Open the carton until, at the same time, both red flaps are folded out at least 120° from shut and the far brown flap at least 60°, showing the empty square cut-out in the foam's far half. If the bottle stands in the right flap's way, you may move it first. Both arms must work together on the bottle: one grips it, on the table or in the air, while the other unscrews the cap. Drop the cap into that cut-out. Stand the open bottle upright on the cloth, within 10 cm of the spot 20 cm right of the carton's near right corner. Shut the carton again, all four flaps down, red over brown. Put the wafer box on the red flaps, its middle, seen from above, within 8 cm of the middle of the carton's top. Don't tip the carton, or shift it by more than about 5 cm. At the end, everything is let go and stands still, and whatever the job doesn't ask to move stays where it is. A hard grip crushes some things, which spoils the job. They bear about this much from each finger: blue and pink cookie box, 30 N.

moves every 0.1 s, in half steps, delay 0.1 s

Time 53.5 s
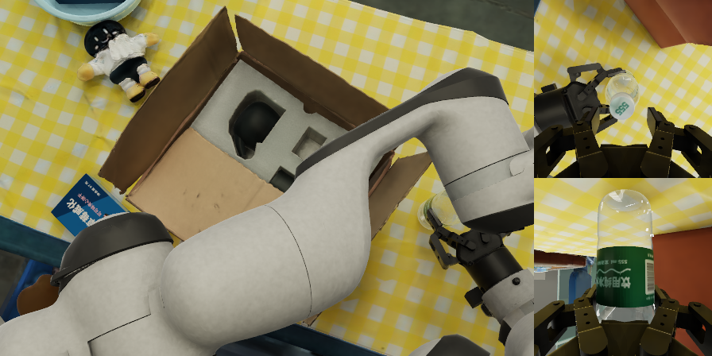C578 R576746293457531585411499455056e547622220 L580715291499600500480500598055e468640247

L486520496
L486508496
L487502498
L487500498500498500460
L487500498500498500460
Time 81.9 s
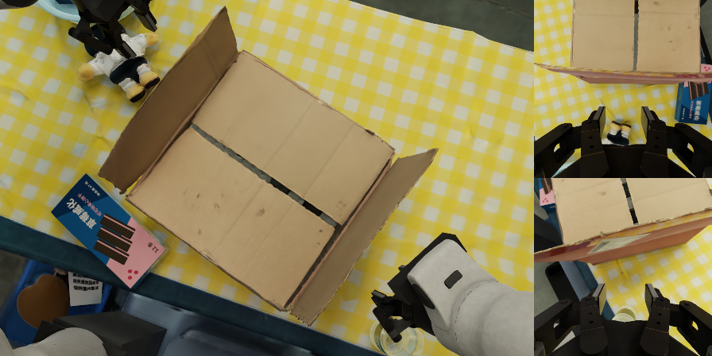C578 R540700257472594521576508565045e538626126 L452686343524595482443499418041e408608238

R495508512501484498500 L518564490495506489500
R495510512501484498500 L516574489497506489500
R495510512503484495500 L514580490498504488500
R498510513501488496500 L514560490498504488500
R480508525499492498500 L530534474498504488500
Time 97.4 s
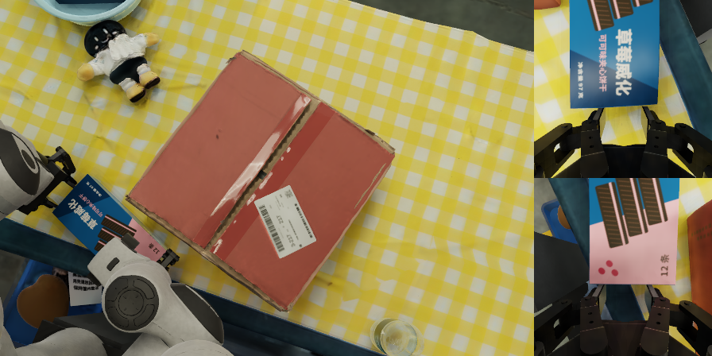C578 R443765262488599512567499574045e500616207 L399766302516598485432500426041e416611247

R490512507 L500504494
R490504507 L503502497
R492498507
R493494506
R497492503 L503500497
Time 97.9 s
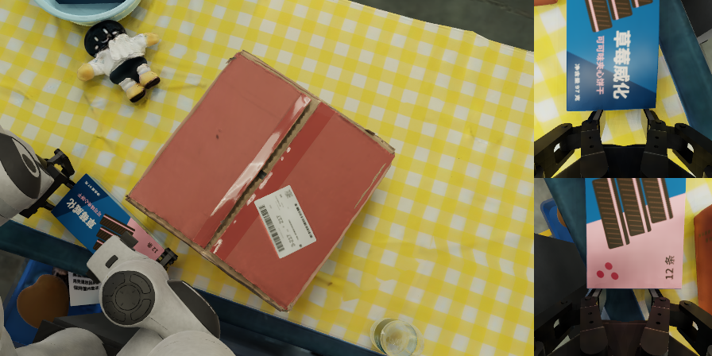C578 R442768262488599511567500574045e498618209 L399766301516598486433500426041e416611247

R497492503 L503500497
R499492502 L503500497
R499492502 L503500497
R499492502 L503500497
R499492502 L503500497
R499492502 L503500497
R499492502 L503500497
R501494502 L503500497
R501494502 L503500497
R501494502 L503500497
R497494503 L507500494
R495494506 L508500493
R493486506 L507494494
R492476509 L505486494
R488460510 L501470498
R488446510 L504458499
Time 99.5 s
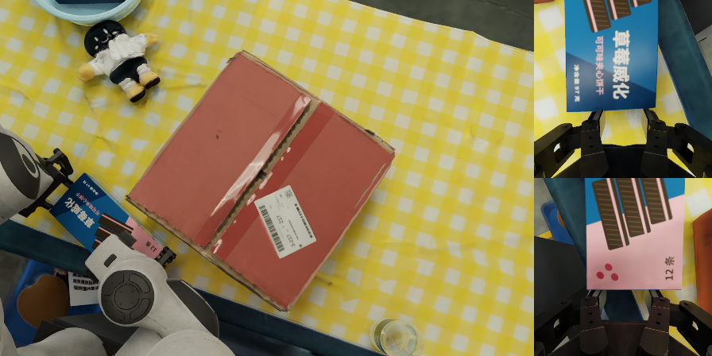C578 R441767263488599512567500574045e498617209 L397766302513598486432498427041e414611245

R488420510 L511436503502496491500e286488384
R493396511 L518414505506494484500e284498358
R498408509 L520424504506492479500e328504372
R499426511 L520438503506494479500
R502452506 L520462496504496486500
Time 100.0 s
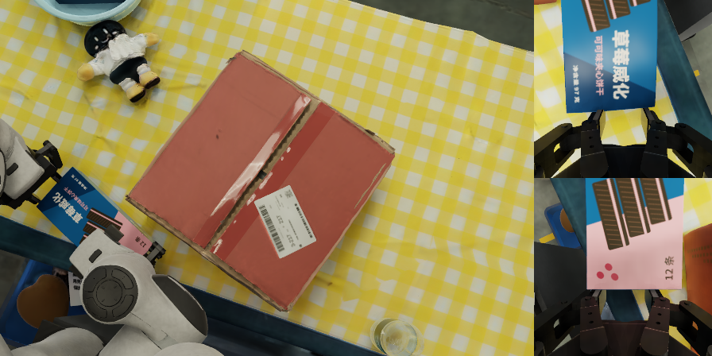C578 R438757264488599512567499574045e502614204 L395757303511598485432497427041e393609234

R502474501 L517484489
R503486497 L516494485
R501488496 L513498481
R501488496 L511498480
R499486496 L509500481
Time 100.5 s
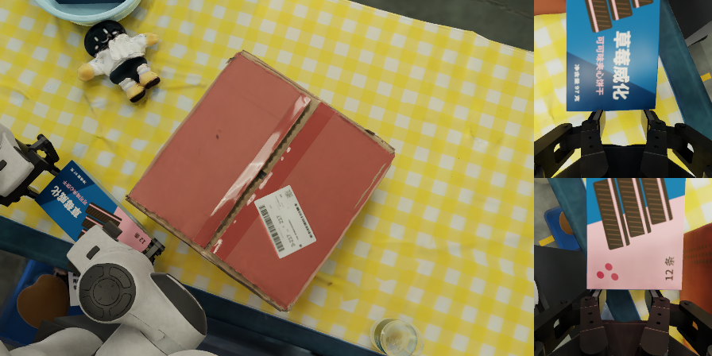C578 R439755265488598513568498573045e504613202 L396753305516598488433502426041e386609228

R499486496 L509500481
R499486496 L509500481
R499486496 L509500481
R499486496 L509500481
R499486496 L509500481
R499486496 L509500481
R494456500 L504468484
R489424503 L498436488
R484392509 L494406493
R481368514 L491384498
R484358515 L493374498
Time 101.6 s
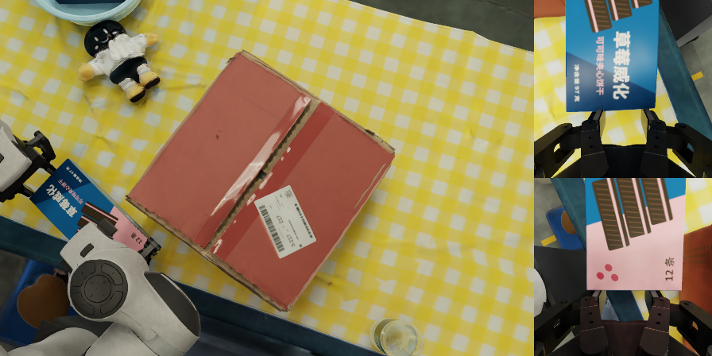C578 R438749265489599512569499573045e506611198 L395747305513598485432498427041e384610223

R486358510501496504500 L493374492
R491362505499494504500 L498374486
R494366500499494504500 L501376481
R496368499499494504500 L502378479
R493370498499494504500 L501378477
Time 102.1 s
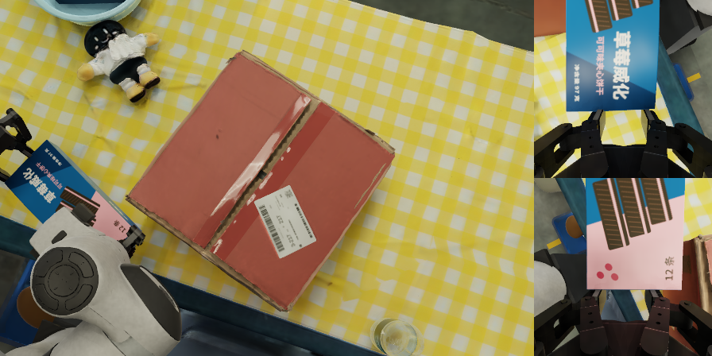C578 R436726268490599512569498572045e514607186 L394726307516598486432501427041e377613207

R501380498497494505500 L510388478
R510390499498494507500 L516398478
R535416504498494507500 L543422483
R557438508497492505500 L563442487496496499500
R579464512497494505500 L587464491495494497500
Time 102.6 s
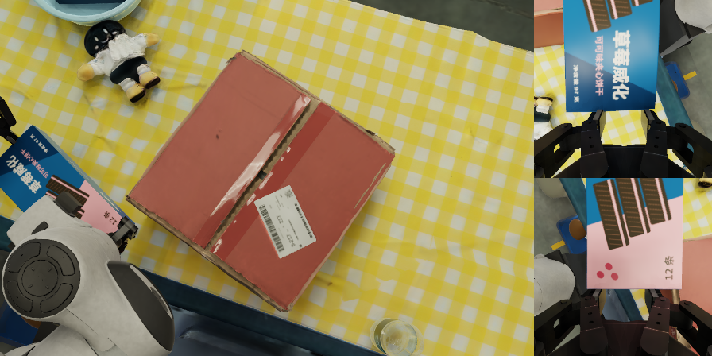C578 R439707268490599513569498572045e520606176 L396708308514598488431501427041e374616199

R591480512497494505500 L600478493493494498500
R573492507498496507500 L587486491493496498500
R575494507500496508500 L590492494493496498500
R575492507500498508500 L593496495493496496500
R561490507500498508500 L580498495491494497500
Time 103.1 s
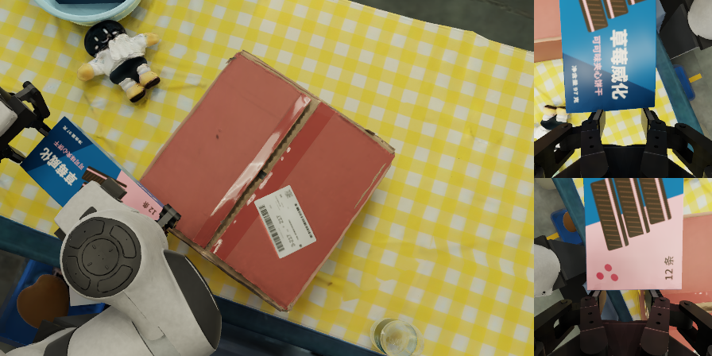C578 R455705271491599511568498573045e526606171 L411705310514598489431502427041e375616202

R567490507500498508500 L587498497491494498500
R574488509500498508500 L594498499491494498500
R561488507500498508500 L583496498492496500500
R567488509502498508500 L590496500492496500500
R572488510502498508500 L597496502494496500500
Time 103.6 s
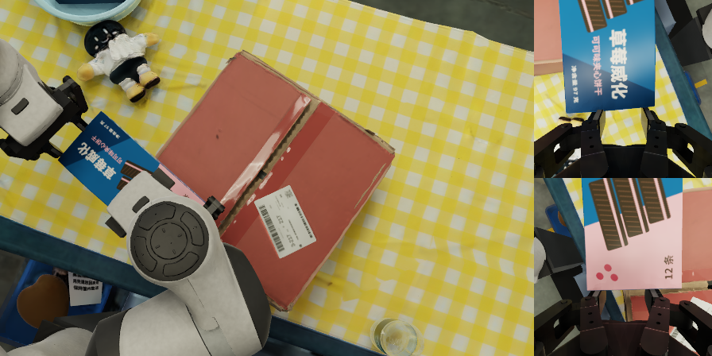C578 R469705274491599510568499573045e529607167 L424705312515598488432502427041e377613208

R559488508502498508500 L584496500493496498500
R567488507504498507500 L592496502493496498500
R571486508504498505500 L599494502493496498500e549482540
R560488505504498505500 L585492500493496498500
R564488506504496505500 L592494502494496500500
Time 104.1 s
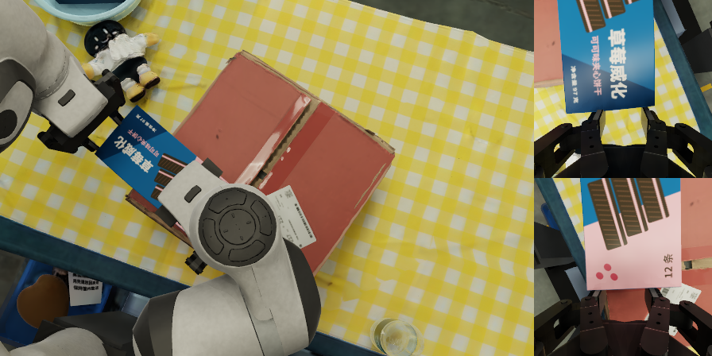C578 R483705277490599510568500573045e532608164 L438705315515598488431502427041e383610215

R569488507504496505500 L599494504494496500500
R556490504504496505500 L589492503494496500500
R562490504504498505500 L597492504494496500500
R566490503504496505500 L604492506496496499500
R550490500504496505500 L592490506496496499500
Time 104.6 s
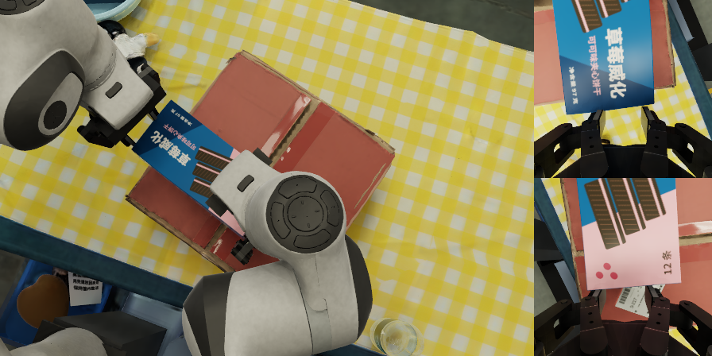C578 R498705280489599511568499573045e534608163 L451706317515598487431501427041e390608221

R548492500502496506500 L590492507496496499500
R544494499502496506500 L588494509496496499500
R544496501502496506500 L591494512497494497500
R543498504501496504500 L592494514498494499500
R526496503501496504500 L575492513498494499500
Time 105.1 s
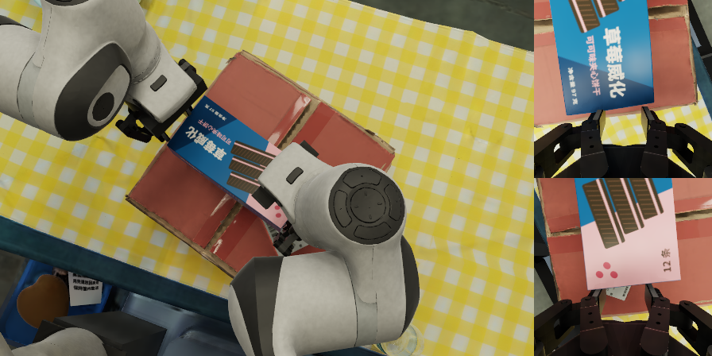C578 R511705282489599511569499572045e535608162 L464707318515598486431500427041e398607227

R508498500501494504500 L555494511
R491502498501494504500 L540494509499494498500
R482512497499494504500 L529500506499494496500
R480520496499494504500 L526504503499494496500
R480528496499494504500 L524508503499494496500
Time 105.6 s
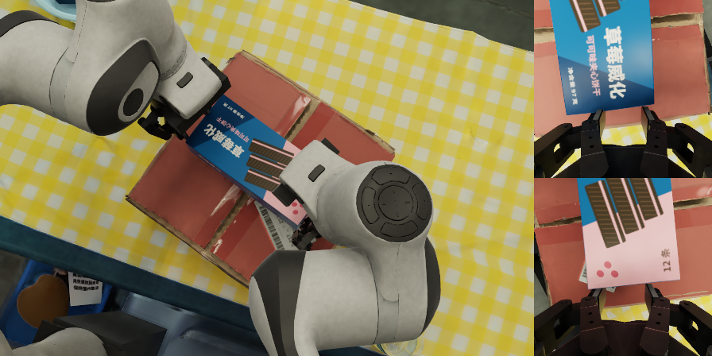C578 R516705283489599512569499572045e535608162 L469709320514598485431499427041e404607230

R480536496499494504500 L521512502499496496500
R480538496499494504500 L521514502
R480538496499494504500 L521512500
R480538496499494504500 L519512501
R480536496499494504500 L519510501501498496500
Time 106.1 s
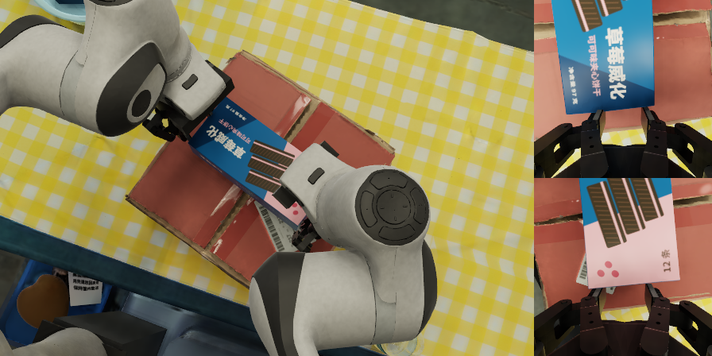C578 R516708283489599513569498572045e535608163 L470712320513598485432498427041e406607232

R479536494497494505500 L518510499501498496500
R479530494497494505500 L518504499500498494500
R477524494497496505500 L516500499500498494500
R477518494497496505500 L517494501502498493500
R477516494500496506500 L517492501502498493500
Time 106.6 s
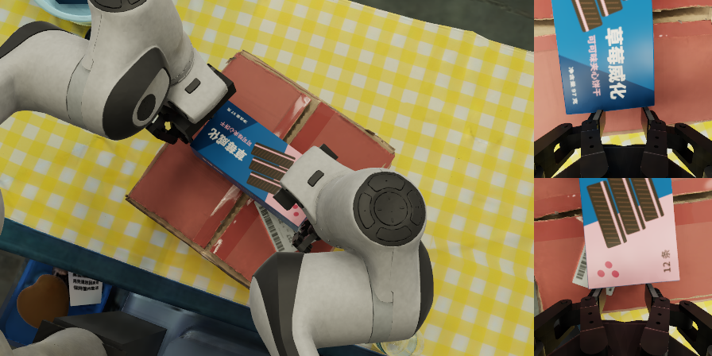C578 R516711283490599512569498573045e535608164 L470715320513598485432497427041e407607232

R477514494500496506500 L517490501500498494500
R477516494498496507500 L515490500500498494500
R477514494497496505500 L515490500
R475514495497494505500 L515490500
R475514495497494505500 L515490500
R475514495497494505500 L515490500
R475514495497494505500 L515490500
R475514495497494505500 L515490500
R475514495497494505500 L515490500
R475514495497496505500 L515490500
R483514486497496505500 L508490506
R490512480497496505500 L500488513
R498512473497496505500 L491488519
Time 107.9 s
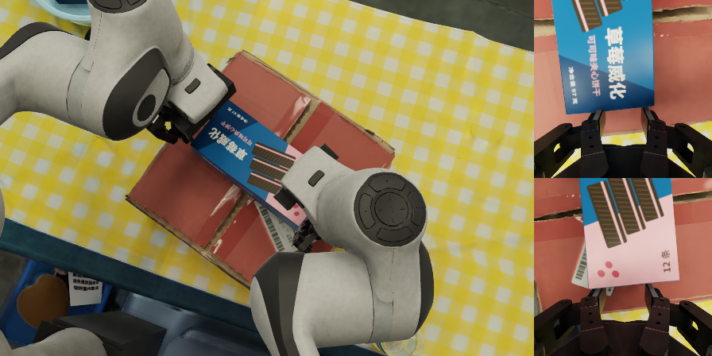C578 R517711283490599513569498572045e535608164 L470715320513598485432498427041e407607233

R505510467497494505500 L485486525
R509508462497494505500 L480484531
R513506454497494505500 L475482535
R516490447497494505500 L471464542
R518472440497492505500 L466448548502494499500
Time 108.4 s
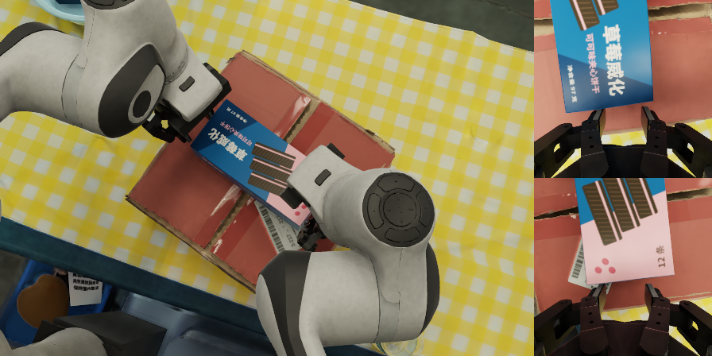C578 R519711284489598514570498572045e535608163 L469715320515598484431498428041e407607233

R523444430495492504500 L462416553504494499500
R525422424495492504500 L456392557504494499500
R527406423495492504500 L451376559504494499500
R527398423495492504500 L444368556506496500500
R517432432492492502500 L448398549507496502500
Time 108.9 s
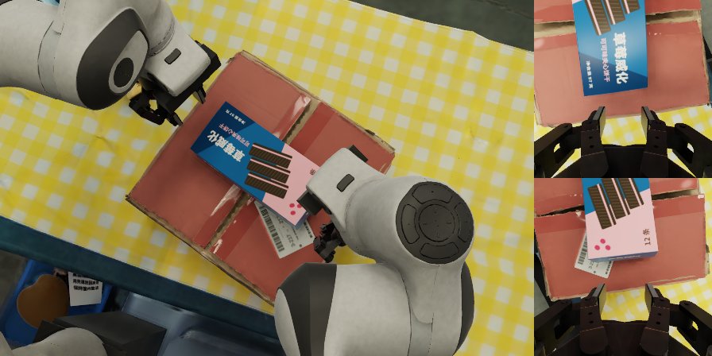C578 R524698280489598515570497571045e537611154 L467703325516597482432498427041e405607232

R508468441492490502500 L453434539507496504500
R500500452492490500500 L459464531506496507500
R496518457490490501500 L462482528506496507500
R496522457490490501500 L464486527507496508500
R496522457490490501500 L465486529507496508500
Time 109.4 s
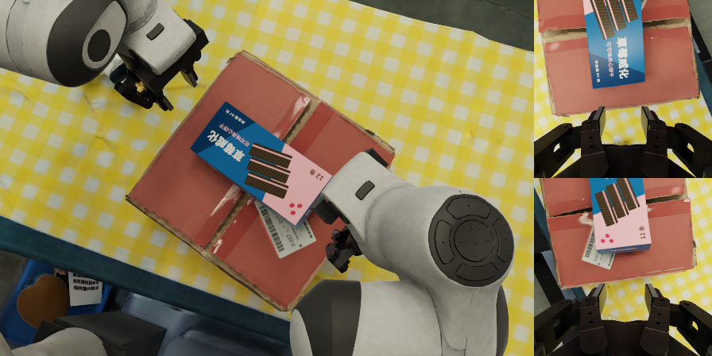C578 R526690277488598516570497571045e539613148 L465695327518597483432500427041e403607231

R495518464492492500500 L468484526506496507500
R496510474496496501500 L479486519503496503500
R495502483 L488490510
R495496489 L499496502
R494494493
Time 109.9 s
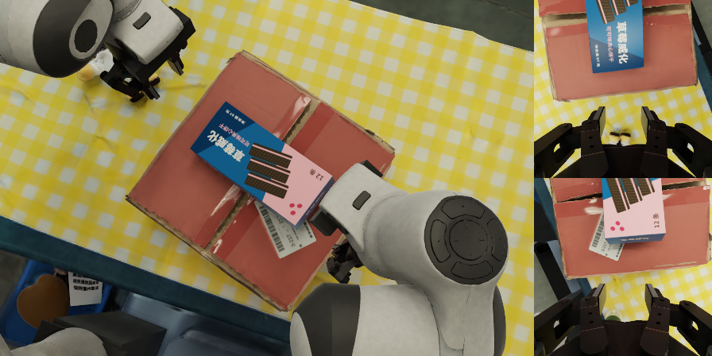C578 R526693273488599511567500574045e538613147 L460693331516598486432500426041e403607231

R495494497 L503502497
R496498501 L503504497
R497500503 L503502497
R497502503 L504502499
R497502505 L504502499
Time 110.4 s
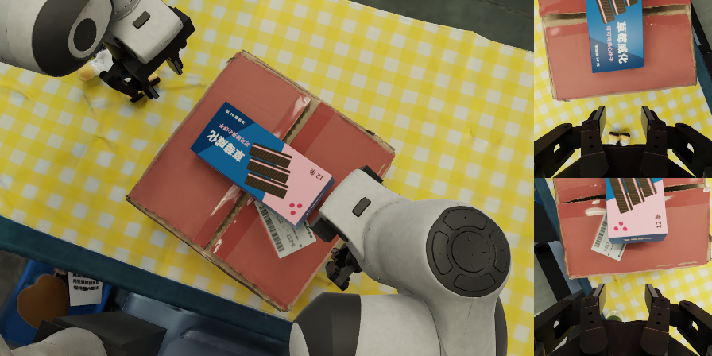C578 R525692272487598512567499574045e539614145 L460692330516598485433500426041e403607231

R499502504 L504502499
R499502504 L504502499
R499502504
R501502504
R501502504
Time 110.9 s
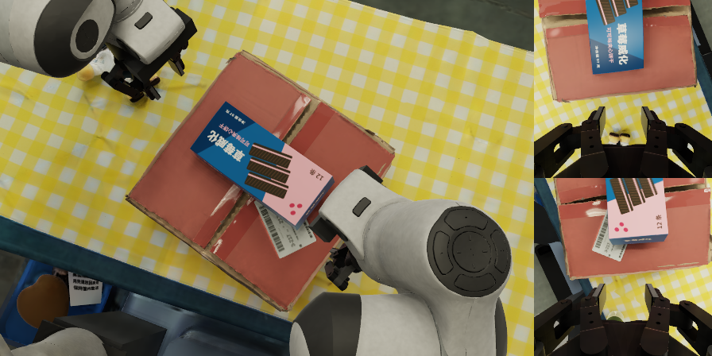C578 R525692272487598512567500574045e539614145 L461693330515598485433499426041e403607231

R501502504
R501502504
R501502504
R501502504
R501502504
R501502504
R501502504
R501500504
R501500504
R501498504
R501496504
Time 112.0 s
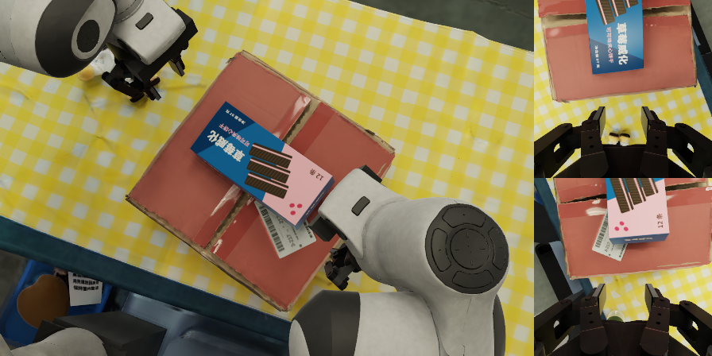C578 R525692272487599511567500574045e538614145 L461693330515598485433499426041e403607231

done
